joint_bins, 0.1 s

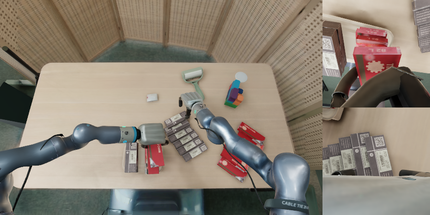R joints 59 -93 38 -61 25 24 -112, 511 -127 88, -33 39 -86, 93 27 -23, 70, tips -21 85 127, -37 142 137, -41 83 88, -49 72 69, -62 80 53. L joints -59 -83 -35 -78 18 -23 89, 339 7 146, -42 -4 -91, 19 -98 -5, 55, tips 16 85 124, 31 131 140, 31 77 82, 45 70 68, 61 81 61. Camera 223 -27 897, 36 1 -93, 2 -100 0

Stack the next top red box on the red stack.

139 124 105 146 154 111 121 192 128 128 128 128 128 128 128 128 128 128 128 128 128 128 128 133 123 124 136 130 113 139 72 128 128 128 128 128 128 128 128 128 128 128 128 128 128 128
